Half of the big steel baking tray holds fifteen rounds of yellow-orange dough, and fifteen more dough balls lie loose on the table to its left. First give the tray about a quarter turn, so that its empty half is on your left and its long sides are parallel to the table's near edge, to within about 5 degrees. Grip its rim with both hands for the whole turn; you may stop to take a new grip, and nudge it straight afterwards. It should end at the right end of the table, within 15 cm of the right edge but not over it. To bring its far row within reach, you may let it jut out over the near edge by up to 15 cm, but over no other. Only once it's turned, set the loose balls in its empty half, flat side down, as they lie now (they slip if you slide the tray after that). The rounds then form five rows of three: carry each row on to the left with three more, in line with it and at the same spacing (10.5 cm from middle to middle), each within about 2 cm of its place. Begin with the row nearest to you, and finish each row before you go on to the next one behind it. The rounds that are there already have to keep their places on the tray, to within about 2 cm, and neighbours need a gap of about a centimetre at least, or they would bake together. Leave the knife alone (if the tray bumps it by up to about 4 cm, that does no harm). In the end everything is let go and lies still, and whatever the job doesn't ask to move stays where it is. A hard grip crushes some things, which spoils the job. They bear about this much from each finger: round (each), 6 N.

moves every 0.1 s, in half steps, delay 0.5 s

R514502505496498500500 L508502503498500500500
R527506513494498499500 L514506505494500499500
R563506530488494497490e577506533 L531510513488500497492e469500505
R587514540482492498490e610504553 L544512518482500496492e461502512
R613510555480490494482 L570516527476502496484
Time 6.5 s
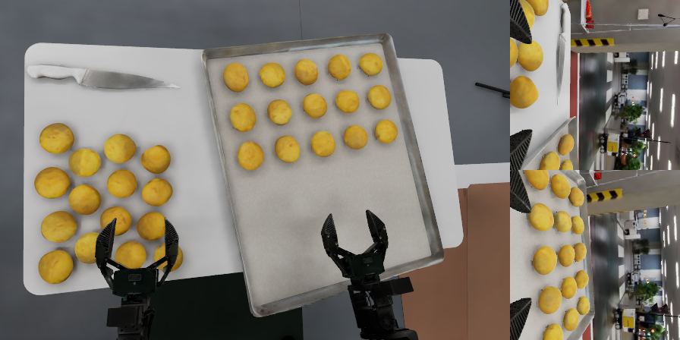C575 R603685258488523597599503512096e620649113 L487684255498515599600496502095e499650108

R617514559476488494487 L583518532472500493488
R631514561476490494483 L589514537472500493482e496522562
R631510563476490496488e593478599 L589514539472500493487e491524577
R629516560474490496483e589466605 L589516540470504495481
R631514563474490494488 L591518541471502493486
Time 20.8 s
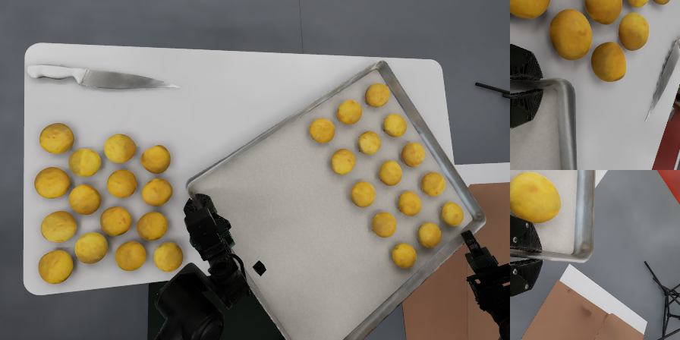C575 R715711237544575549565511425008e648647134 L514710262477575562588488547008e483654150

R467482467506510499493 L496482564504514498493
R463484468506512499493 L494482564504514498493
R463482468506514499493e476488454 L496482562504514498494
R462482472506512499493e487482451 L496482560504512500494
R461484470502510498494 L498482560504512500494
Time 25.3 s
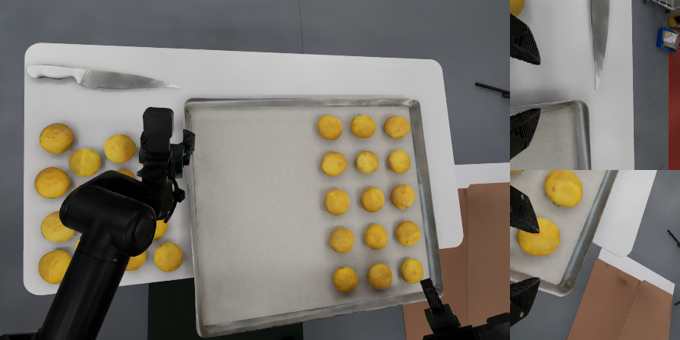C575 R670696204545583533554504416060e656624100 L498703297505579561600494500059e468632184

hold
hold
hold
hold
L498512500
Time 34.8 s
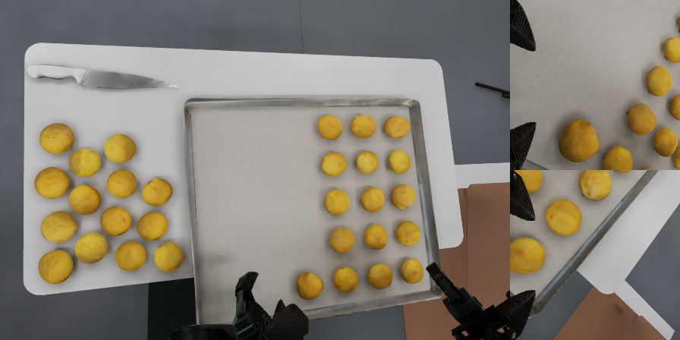C575 R671689215533587536574500432083e673615111 L558703209541582541570501429084e458639157

L356506511502474500500
L354508510502474502500
L355510506500474502500
L355508508500476502500
L355508508500476502500
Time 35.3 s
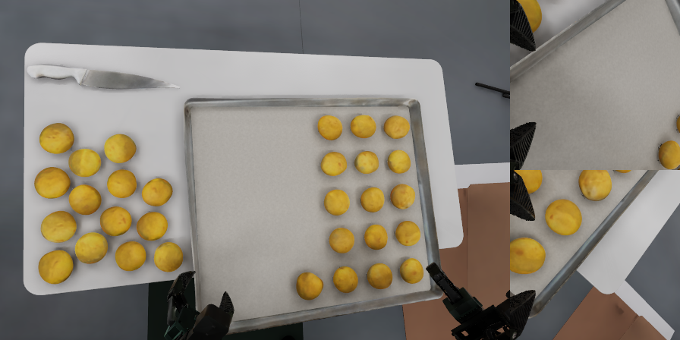C575 R671689215533587536574500432083e673615111 L523703213532580551585501447084e436616143

L355510508502474502500
L355508508502474500500
L355510506500474500500
L357508509500476502500
L363506509502476502500
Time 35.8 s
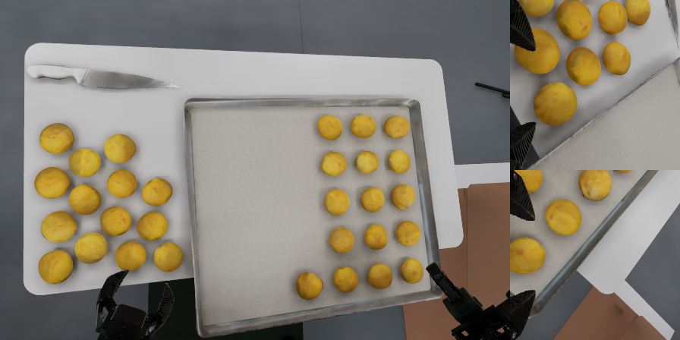C575 R671689215533587536574500432083e673615111 L484703218519578560595500470084e427589142

L395502508502482502500
L429500505502488502500
L467498505
L488500503
hold
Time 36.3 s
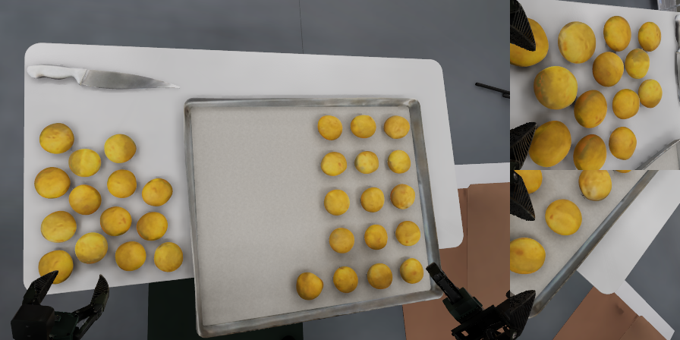C575 R671689215533587536574500432083e673615111 L453704220507577563600499490084e427579145

Le501496508
Le501496508
hold
hold
hold
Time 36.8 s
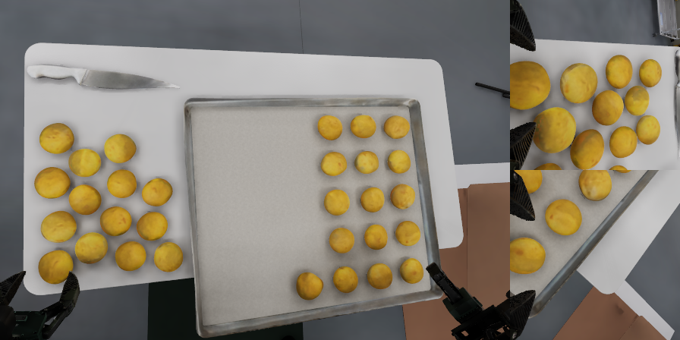C575 R671689215533587536574500432083e673615111 L440705221501577564600500498084e427577145

hold
hold
hold
hold
L498512502
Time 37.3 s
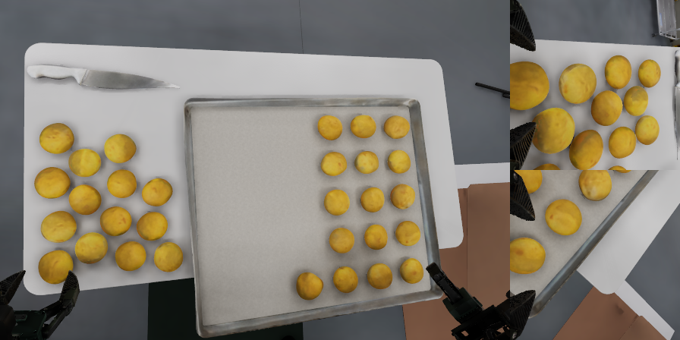C575 R671689215533587536574500432083e673615111 L440705221501577564600500498084e427577146

L498526502
L500544500
L500554500
L500544500
L500530500
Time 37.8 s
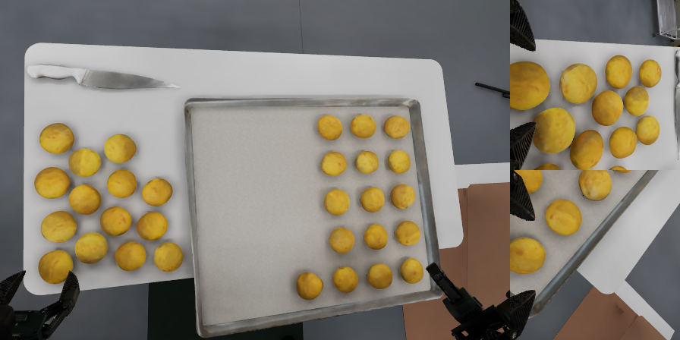C575 R671689215533587536574500432083e673615111 L440705222501576564600500498084e427578145

L500516502500500500484
L502510502500500500484
L502504504500500500487
L502502502500500500494
hold
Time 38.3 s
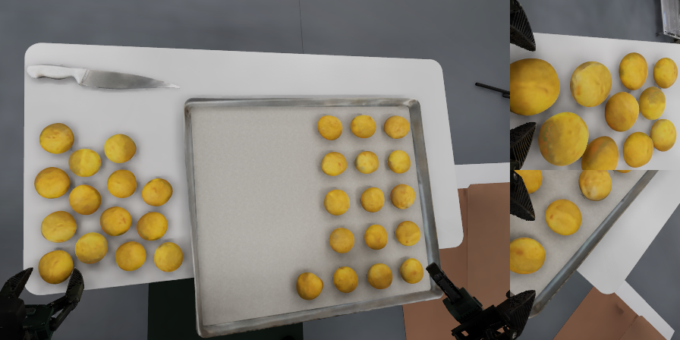C575 R671689215533587536574500432083e673615111 L440715221501577564600500498084e427589142

hold
hold
L500498500500500500505
L500496500500500500505
L500498500500500500496
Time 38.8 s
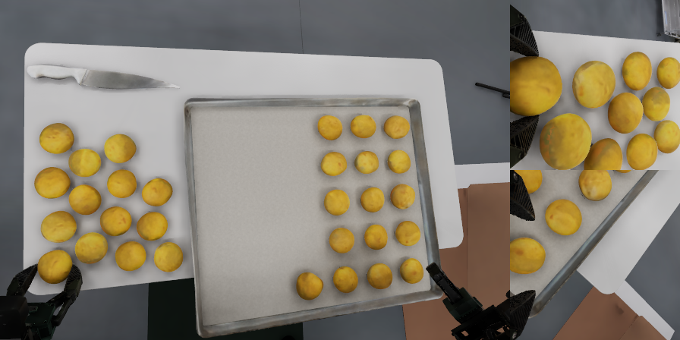C575 R671689215533587536574500432083e673615111 L440717222501577564600500498069e427591141

L502502500500500500495
L502502498500500500495
L500500498
L500488498
L500478498
L502452500
L502432496
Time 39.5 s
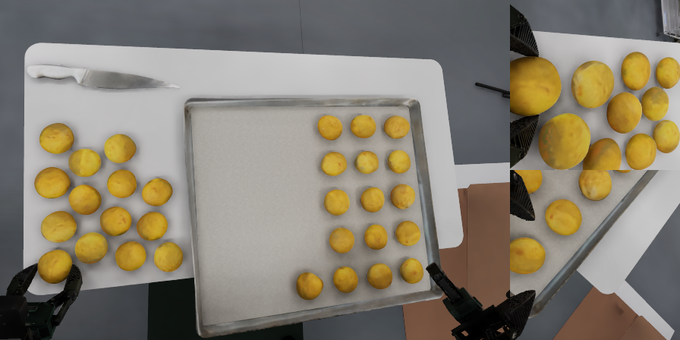C575 R671689215533587536574500432083e673615111 L440717222501577564600500498068e427590141

L502434498
L505450494
L505474494
L504490498
L502500496
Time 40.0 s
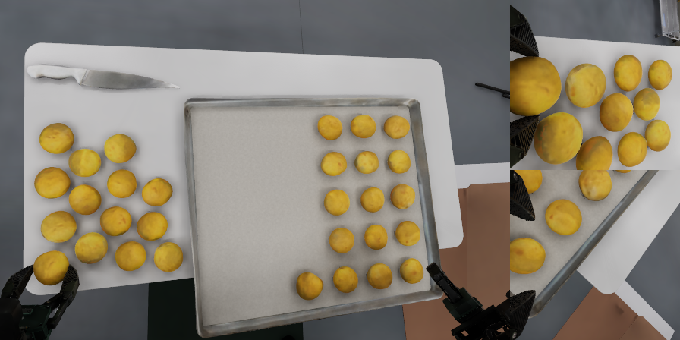C575 R671689215533587536574500432083e673615111 L439709222501576564600500498068e427584143

hold
hold
L518498498500504500500
L535500495500506500500
L573500489500512498500
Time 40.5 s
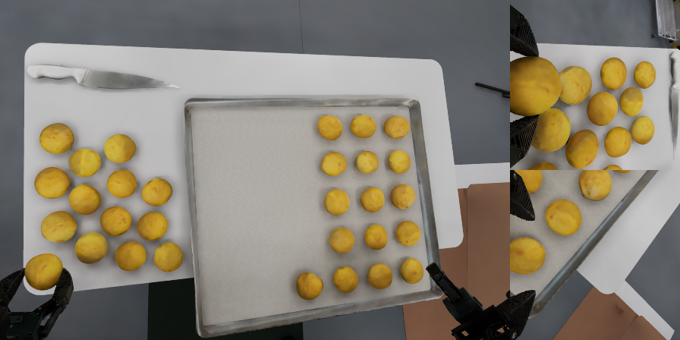C575 R671689215533587536574500432083e673615111 L440701222501577564600501498068e427573148

L604500484500518498500
L630500480498520498500
L638500481498522498500
L644496481500524496500
L642496481500522498500
L644496481500522498500
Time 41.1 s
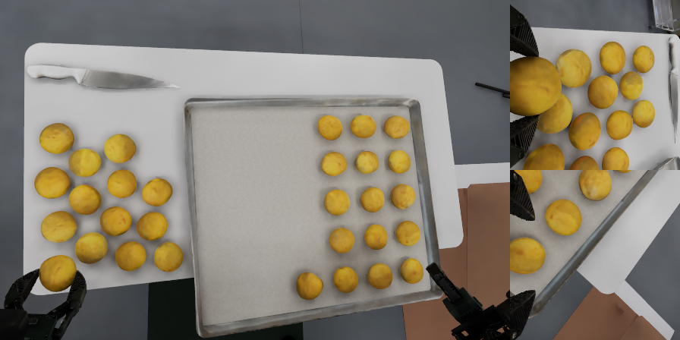C575 R671689215533587536574500432083e673615111 L453701220506576564599501489068e427575147

L644494485500524496500
L642492485500522496500
L642490489502522498500
L644488489502522498500
L641488491502522496500
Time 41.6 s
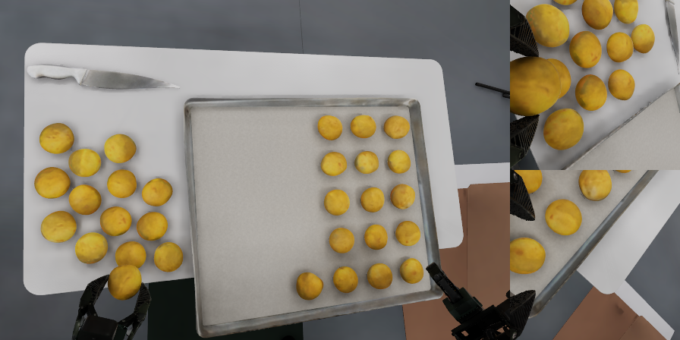C575 R671689215533587536574500432083e673615111 L484701215518577561596501471068e427584144

L644490487502524496500
L642492485502524498500e580622506
L644490483500524496500e591616517
L644490483500522496500
L634504487502522498500
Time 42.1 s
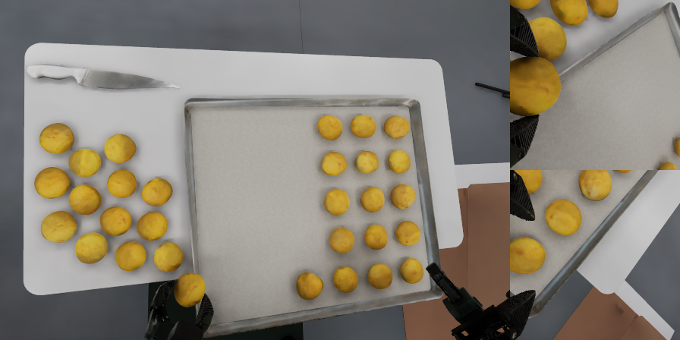C575 R671689215533587536574500432083e673615111 L519701209530578555587501452068e433611137

L626518484500522498500
L576550487500514500500
L533574493
L505572492
L503552490
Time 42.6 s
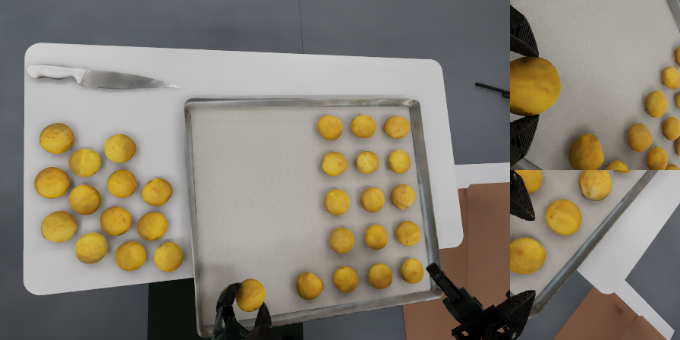C575 R671689215533587536574500432083e673615111 L554700205542577548576500435068e453638140

L502526498498500500516
L500512496498500500516
L502502500500500500513
L502502500500500500505
L500502498
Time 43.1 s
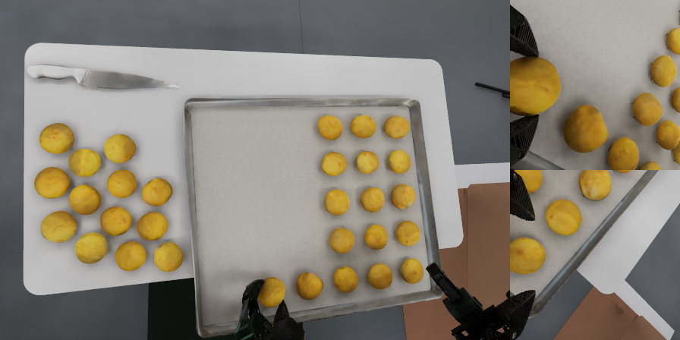C575 R671689215533587536574500432083e673615111 L567713203546577545570500429068e463646144

hold
hold
L500482498
L500462498
L477432512500494500500
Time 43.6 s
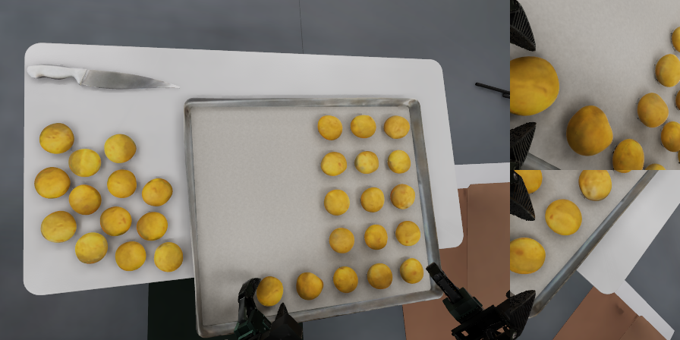C575 R671689215533587536574500432083e673615111 L567715203546577545570500429084e463646144

L452416520500488500500
L412444538502478500500
L381484543500472500500
L363506543498468504500
L367504542498468502500e446448457
L367502542498468502500e452448457
L366504540496468502500
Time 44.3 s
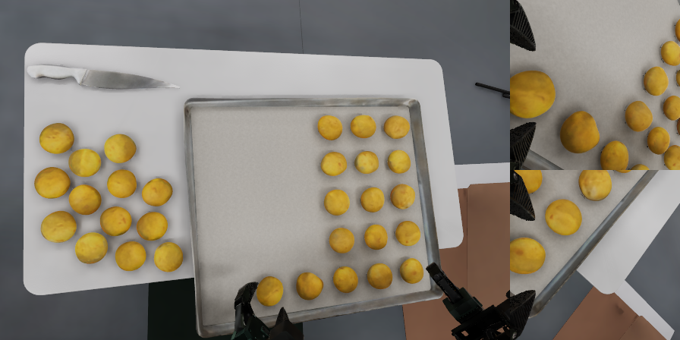C575 R671689215533587536574500432083e673615111 L561703205543577546574499433084e459643143

L364506541498468504500
L362506541498468504500
L364506539498468504500
L364504541498468504500
L366506540498468502500
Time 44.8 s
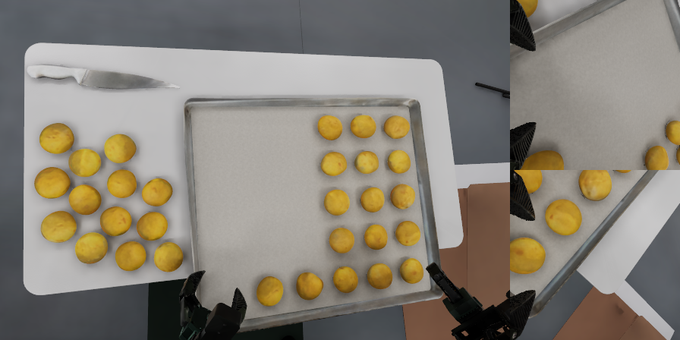C575 R671689215533587536574500432083e673615111 L529702215529579554589497455084e445630134

L364504541498470502500
L364504539496470504500
L361502543498468504500e499496494
L363502543498468504500e505506494
L366504540498468502500
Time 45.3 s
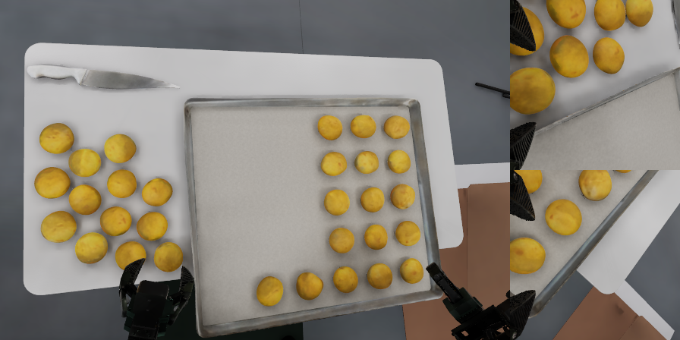C575 R671689215533587536574500432083e673615111 L496703226512580558598498482084e437618130

L367500544500468502500
L374500540498470502500
L407498529498478502500
L436496522500484500500
L471500509500492500500
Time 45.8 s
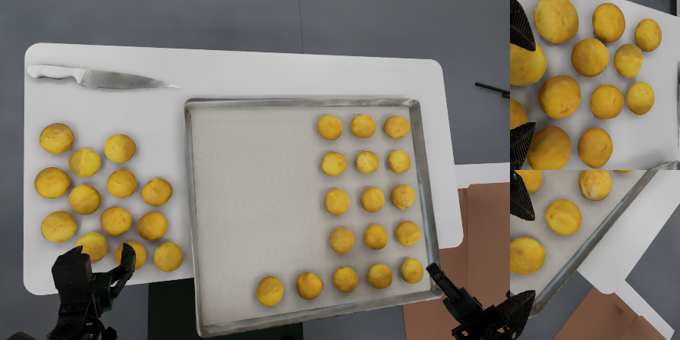C575 R671689215533587536574500432083e673615111 L463705235495583556600499510084e435614130

L492502503
hold
hold
hold
hold
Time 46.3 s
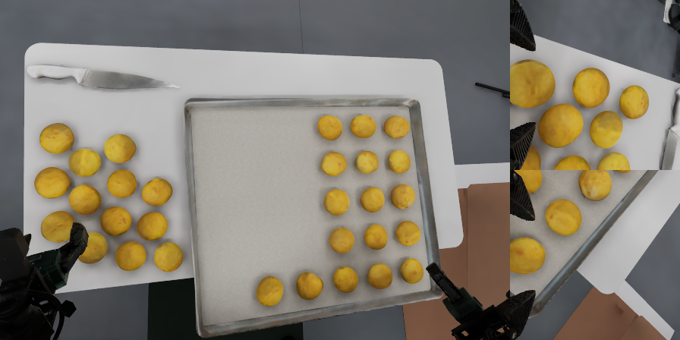C575 R671689215533587536574500432083e673615111 L439705243484583553596500529084e435615134

L498512502
L498526504
L500544502
L502552502
L502546498
L502532498
L500518502500500498484
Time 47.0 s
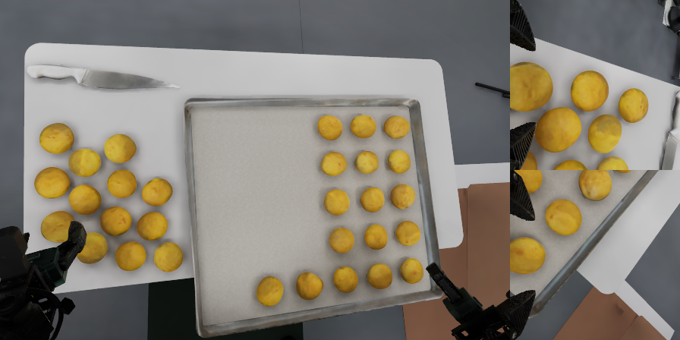C575 R671689215533587536574500432083e673615111 L439706244483583553596500529084e435616134

L502510502500500498484
L498504502500500500487
L500502500500500500495
hold
hold
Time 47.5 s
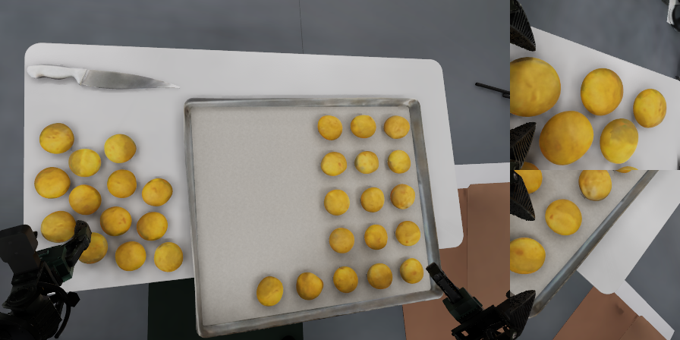C575 R671689215533587536574500432083e673615111 L439716244484583553596500529082e438622136

L500498500500500500504
hold
L500500498500500500496
L500500500500500500495
hold
L500496502
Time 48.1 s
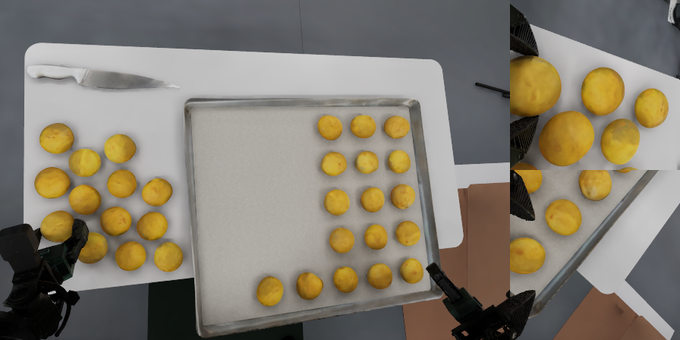C575 R671689215533587536574500432083e673615111 L439717244484583553596500529070e439622136

L500486500
L500476500
L498450502
L498430500
L498428504
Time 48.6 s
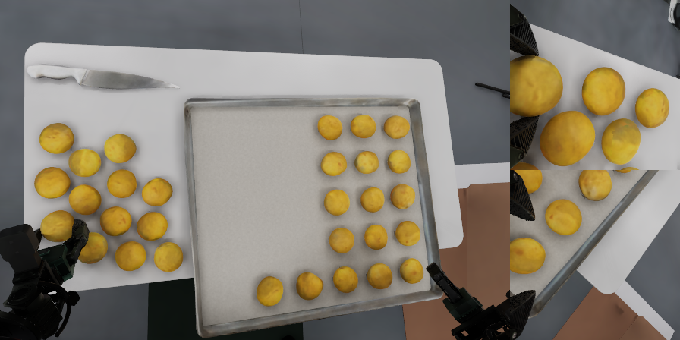C575 R671689215533587536574500432083e673615111 L439717244484583553596500529069e438622136

L500444502
L500472500
L498490502
hold
hold
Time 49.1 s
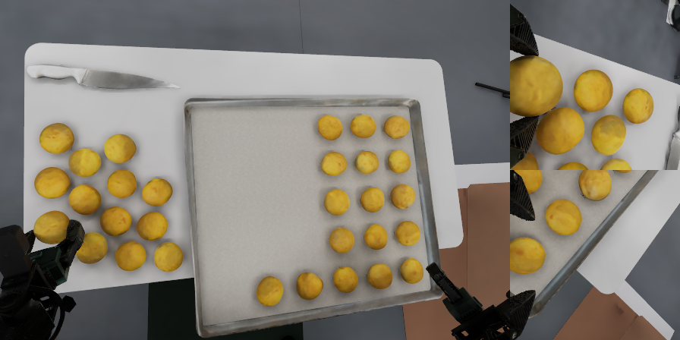C575 R671689215533587536574500432083e673615111 L439705244484583553595500530069e435616135

L515500493500504500500
L529500487500508500500
L565498474500516500500
L590498464500524500500
L615500453500530500500
L623500447500532500500
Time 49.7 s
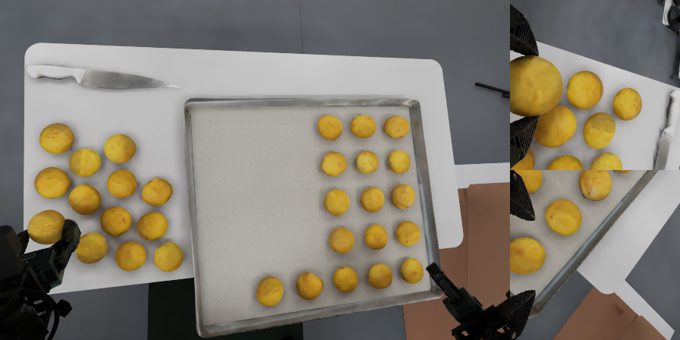C575 R671689215533587536574500432083e673615111 L439701244484583553596500529069e434613134

L630498444500534498500
L630498444498534498500
L632500442498534498500
L630500444500532500500e510524497
L632500446500532498500e516534500
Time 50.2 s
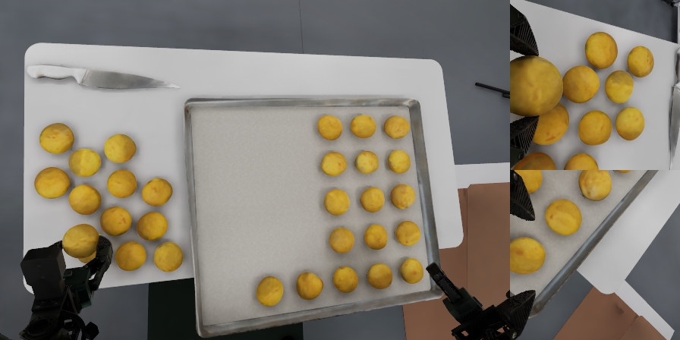C575 R671689215533587536574500432083e673615111 L459701236493583556599501511069e433611130

L633498448498534496500
L631496448498534498500
L631494448500532498500
L635492448500532498500
L633494448500534498500
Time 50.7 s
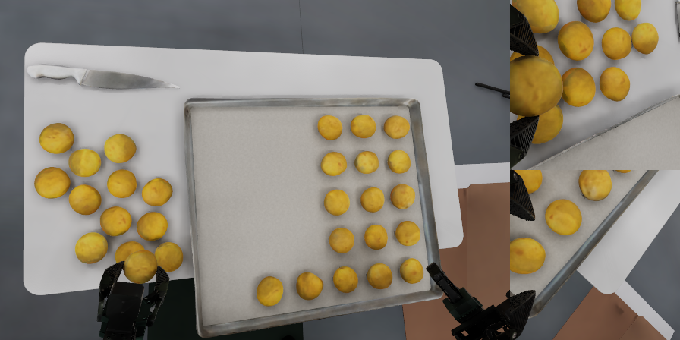C575 R671689215533587536574500432083e673615111 L491701222509583555598501481069e435613128

L625506456502532496500
L613522456500528496500
L571550469498516498500
L531570487498506498500
L507566493
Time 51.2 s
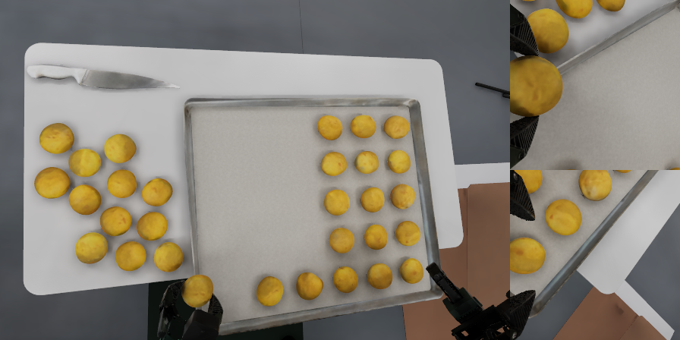C575 R671689215533587536574500432083e673615111 L522701208525584549589501454069e442625131

L503550492
L502524496500500500515
L502510496500500500515
L504502498500500500512
L502502498498500500505
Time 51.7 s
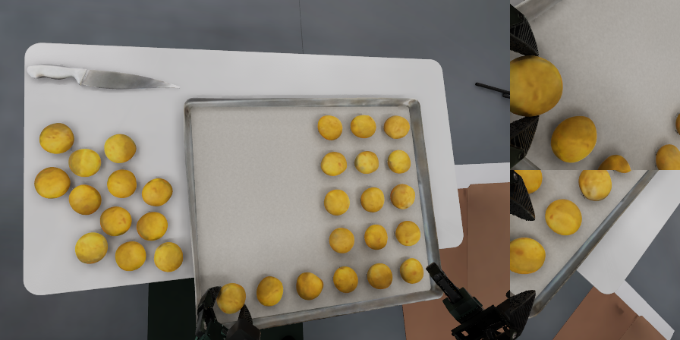C575 R671689215533587536574500432083e673615111 L540711201533583545581500441069e450636133

hold
hold
hold
hold
L502484500
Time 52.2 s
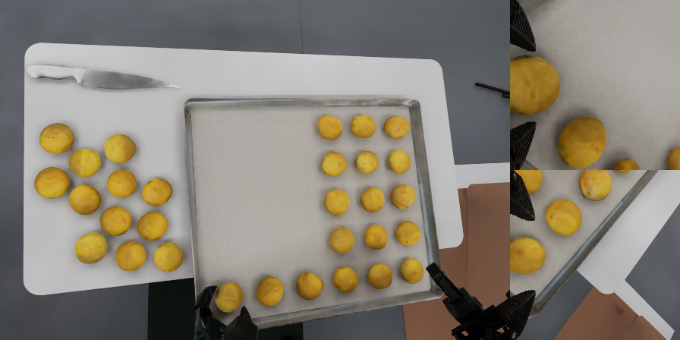C575 R671689215533587536574500432083e673615111 L540715201533583545580500441083e451637133

L500466500
L483432510
L462412517504500500500
L422442539508498499500
L391484546506498499500
L369508544504496502500
L371508542
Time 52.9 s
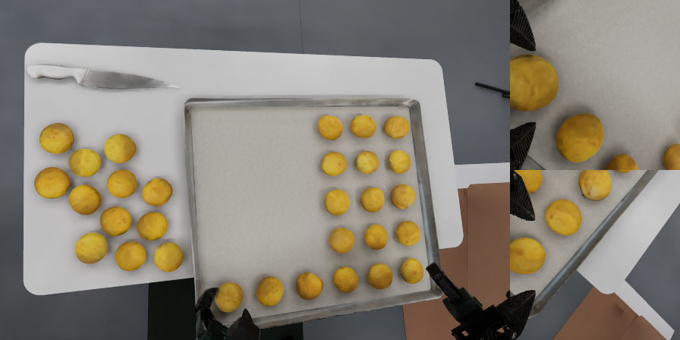C575 R671689215533587536574500432083e673615111 L540711200533584543580499441084e450635133

L372510540502498500500
L369510544504496500500
L370512540502496500500e473388548
L372512538502498500500
L366512540502498502500
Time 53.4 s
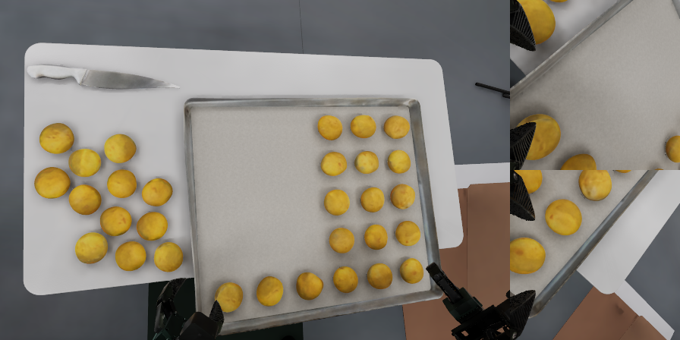C575 R671689215533587536574500432083e673615111 L518702210535581547581499442084e435614135

L370512538502496502500e501444548
L374512538502496500500e503468534
L382514535502498500500
L409510526
L442504521
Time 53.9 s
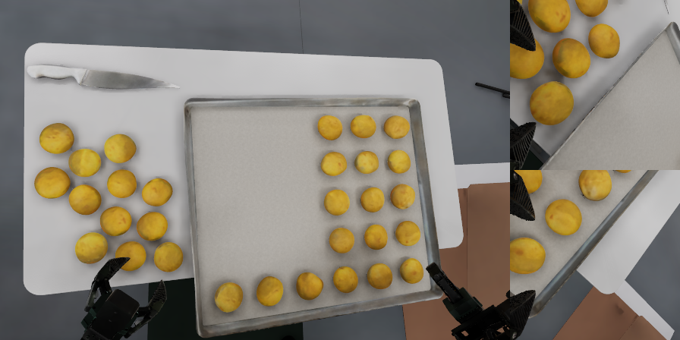C575 R671689215533587536574500432083e673615111 L488703222536578551582499443084e427588144

L475502510
L490502503
hold
hold
L502514500
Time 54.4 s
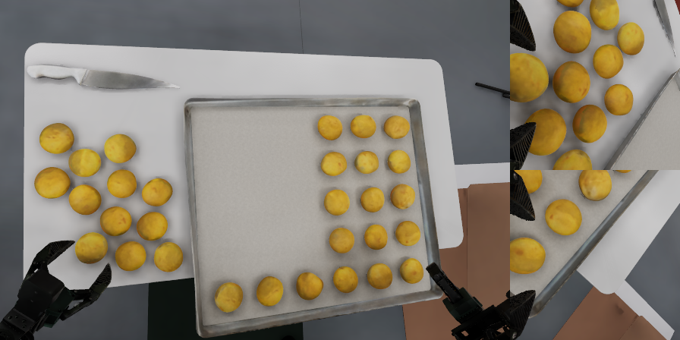C575 R671689215533587536574500432083e673615111 L461705230535577553583500445084e427583148

L504526500
L502540504
L499544512
L498532516504494496500
L499522512
L500516504500500500484
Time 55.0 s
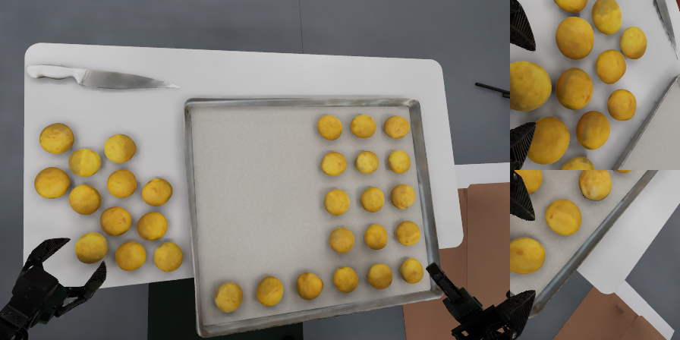C575 R671689215533587536574500432083e673615111 L459707230535578552583500444084e427588145

L502510502500500500484
L500502502500500500487
L500502500500500500494
hold
hold
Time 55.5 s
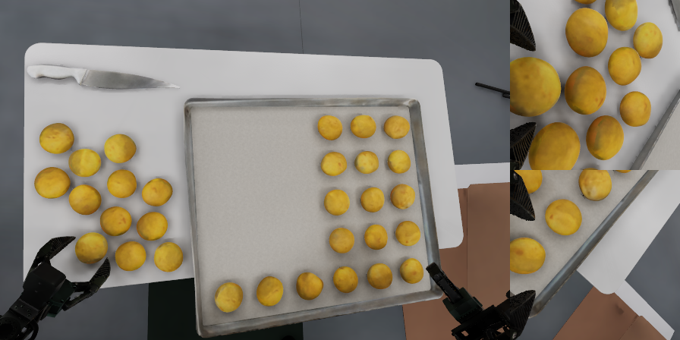C575 R671689215533587536574500432083e673615111 L459716231535577554584500445083e431606134

L500488500
L500476500
L502446502
L496436500
L504454500
L511476487496506502500e505516448
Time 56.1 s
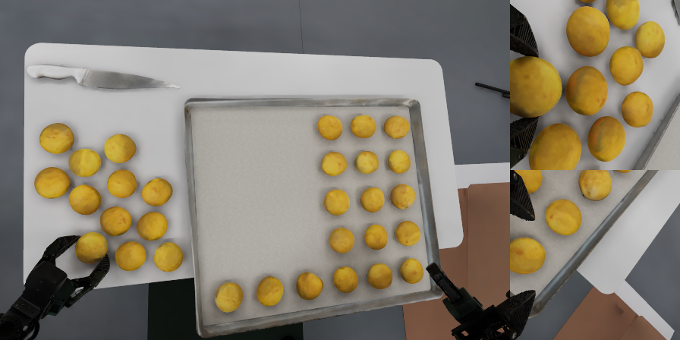C575 R671689215533587536574500432083e673615111 L459717231535577553584500446069e431606135

L506470480e511566383
L506462501e512578377
L511464511e511582385
L511476507e512586393
L511484507e513588401
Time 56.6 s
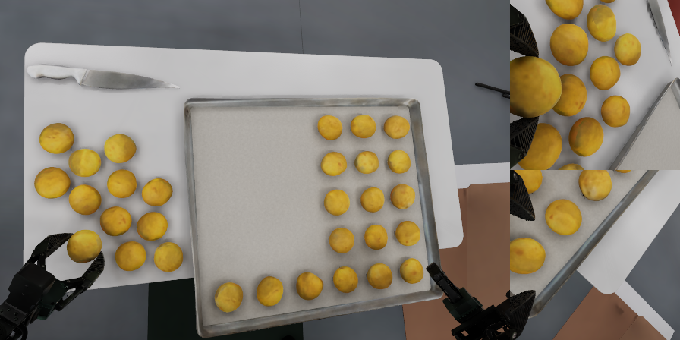C575 R671689215533587536574500432083e673615111 L459705233535576555584501446069e427587146

L511488509e513586409
L511492507e514584415
L511492509e513580421
L511494509e513576427
L509494509e513572431
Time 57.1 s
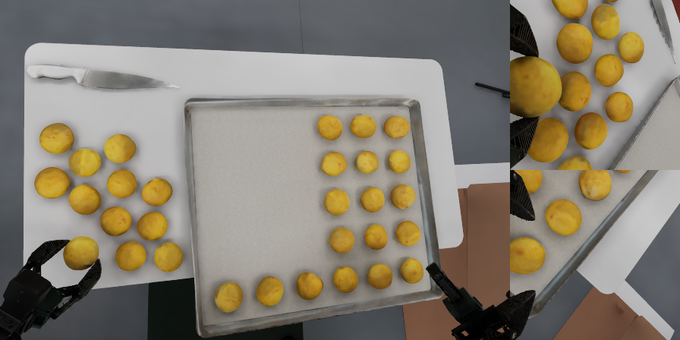C575 R671689215533587536574500432083e673615111 L458702230534577553584500446069e427585142

L509494509e512568437
L512500503e511564443
L518500506e512558455
L525500510e509550471
L529500513e507536487
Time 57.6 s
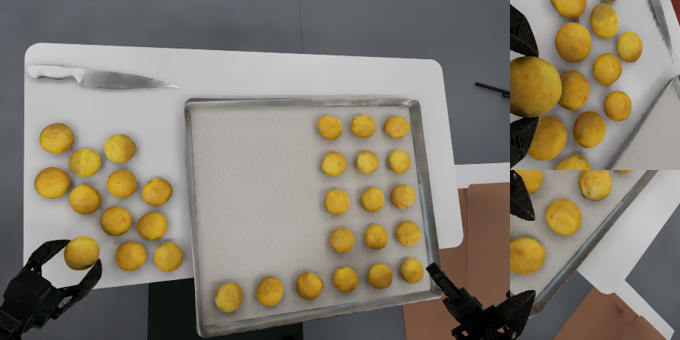C575 R671689215533587536574500432083e673615111 L458701231535577553584500445069e427587138

L519498510
L508500503
L506504497
L506504497
L506502499
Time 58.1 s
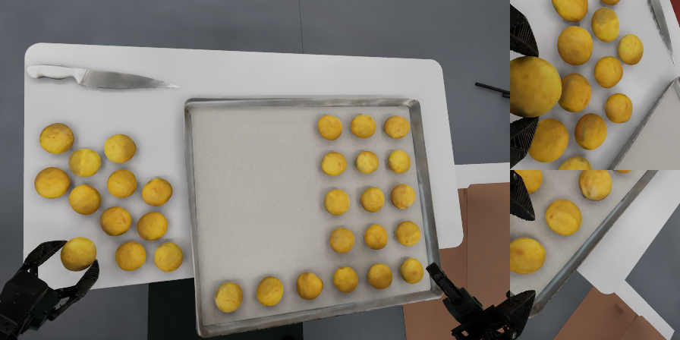C575 R671689215533587536574500432083e673615111 L458701231534577553584500446069e428593132

hold
hold
hold
hold
L518500500
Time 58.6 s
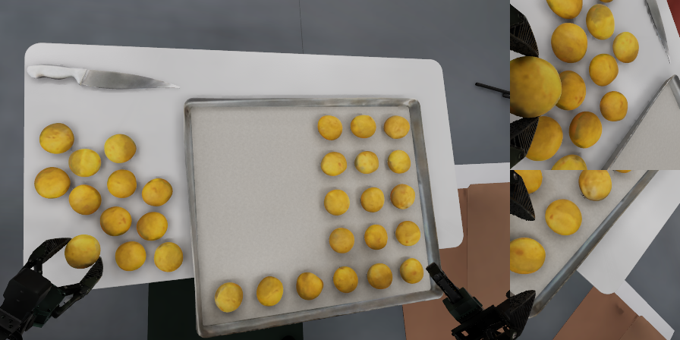C575 R671689215533587536574500432083e673615111 L459701231535577554584500445069e428595131

L534500499
L576500501500504500500
L608498502
L637496499500508500500
L643500495498510500500e505448635
